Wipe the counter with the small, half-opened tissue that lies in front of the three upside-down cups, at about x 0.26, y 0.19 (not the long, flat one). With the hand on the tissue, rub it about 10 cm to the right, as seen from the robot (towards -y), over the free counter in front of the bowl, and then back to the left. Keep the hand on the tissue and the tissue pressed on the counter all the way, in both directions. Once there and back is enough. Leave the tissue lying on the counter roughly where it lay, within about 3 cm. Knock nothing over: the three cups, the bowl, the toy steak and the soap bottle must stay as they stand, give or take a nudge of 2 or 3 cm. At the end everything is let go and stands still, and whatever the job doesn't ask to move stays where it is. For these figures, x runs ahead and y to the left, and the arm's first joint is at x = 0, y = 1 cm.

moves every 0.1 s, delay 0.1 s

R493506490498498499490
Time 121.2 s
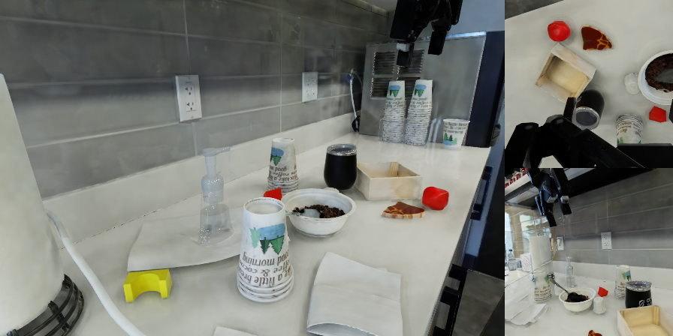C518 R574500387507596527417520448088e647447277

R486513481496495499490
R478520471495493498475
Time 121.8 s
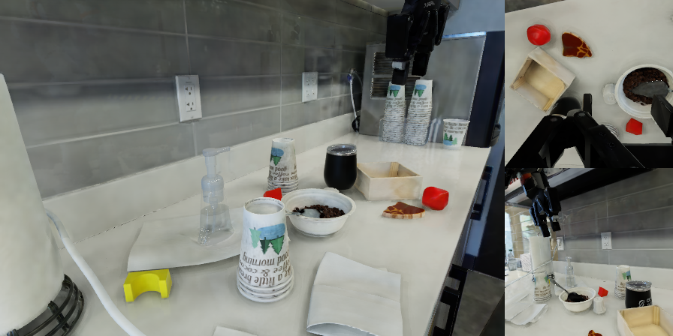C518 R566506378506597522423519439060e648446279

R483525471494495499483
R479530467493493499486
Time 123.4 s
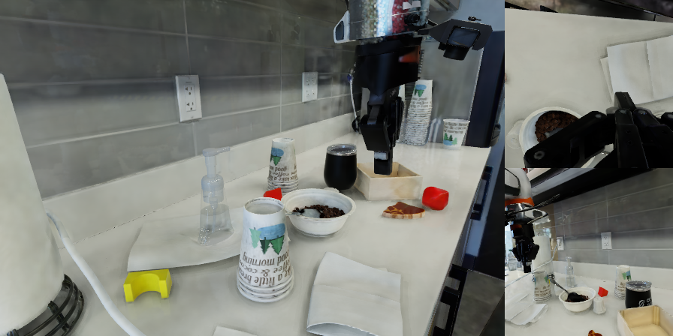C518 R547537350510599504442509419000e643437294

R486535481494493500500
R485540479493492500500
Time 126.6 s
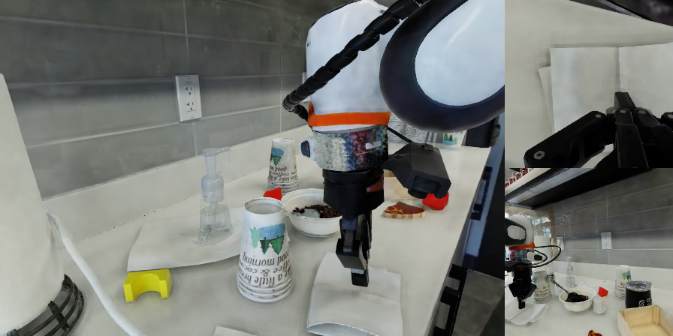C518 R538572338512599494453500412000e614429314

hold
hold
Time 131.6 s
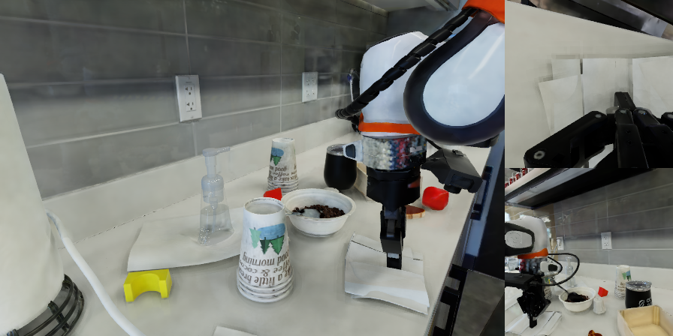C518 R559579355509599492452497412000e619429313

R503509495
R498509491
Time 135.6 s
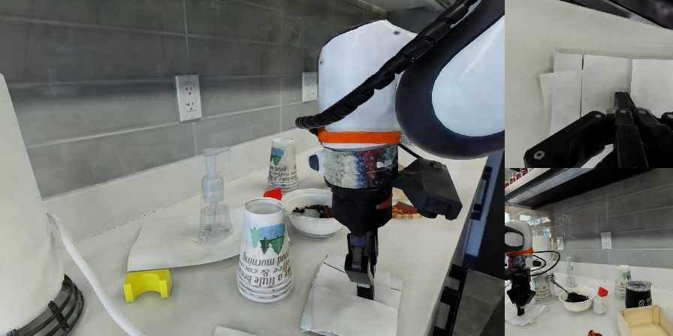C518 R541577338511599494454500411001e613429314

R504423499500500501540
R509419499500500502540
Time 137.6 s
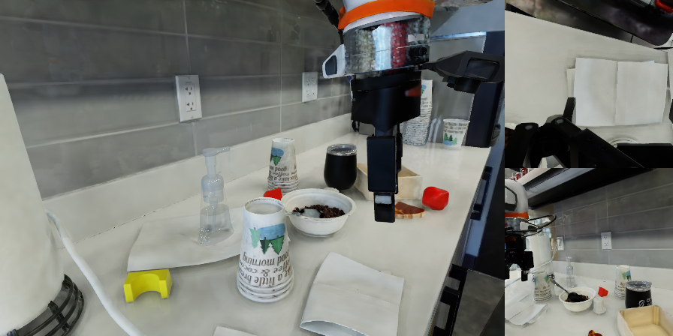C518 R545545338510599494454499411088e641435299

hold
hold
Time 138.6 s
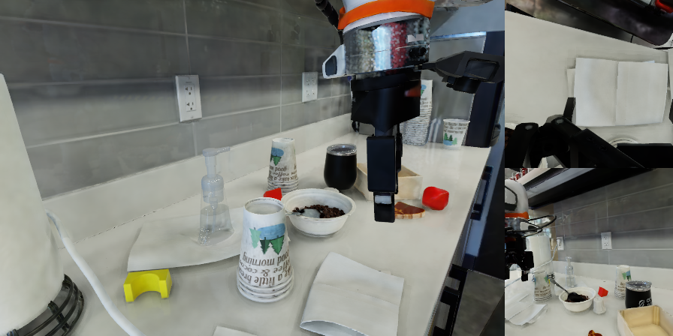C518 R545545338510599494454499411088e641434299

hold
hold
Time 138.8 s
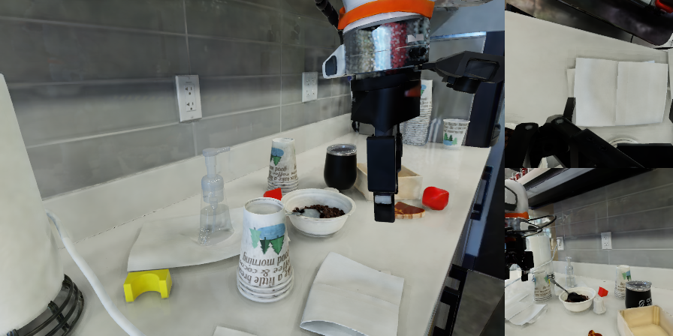C518 R545545338510599494454499411088e641434299

done
